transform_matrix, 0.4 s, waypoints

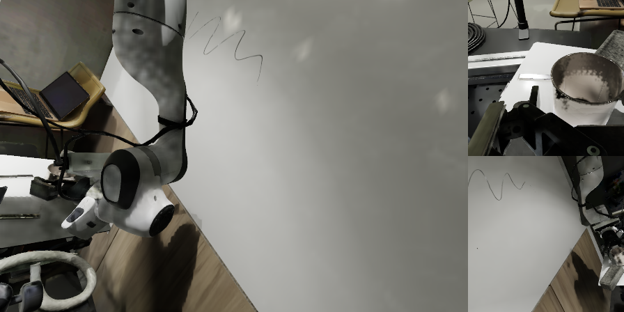R 322 42 95, -25 88 -40, 97 25 -5, 84. Camera 151 -461 509, 84 49 -25, 54 -65 54
matrix: -0.056 0.967 -0.247 0.322 0.400 0.248 0.882 0.042 0.915 -0.049 -0.401 0.095; gripper: 0.084

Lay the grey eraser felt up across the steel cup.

matrix: -0.041 0.971 -0.235 0.325 0.553 0.218 0.804 0.018 0.832 -0.097 -0.546 0.143
